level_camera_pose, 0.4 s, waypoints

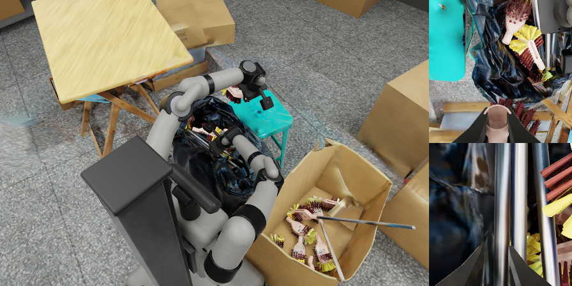R -9 1178 849, -44 86 25, 66 12 74, 20. L 132 908 909, -19 96 19, -82 -5 -57, 13. Camera 1695, 0 80 60, 100 0 0
R498794462456586525566512574020 L533727477481596519418495443013

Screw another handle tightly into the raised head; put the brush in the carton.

R498797462456586526568513572021 L533727477481596520418495443009
